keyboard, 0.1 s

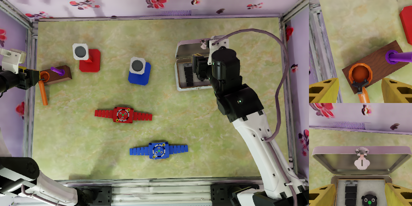R 176 642 219, -8 67 74, 99 -1 11, 52. L -472 732 190, 15 85 51, 97 -1 -26, 45. Camera 862, 0 100 9, 100 0 0

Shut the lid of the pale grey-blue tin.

R> f3 w4 x6 L> a2 r5 s3
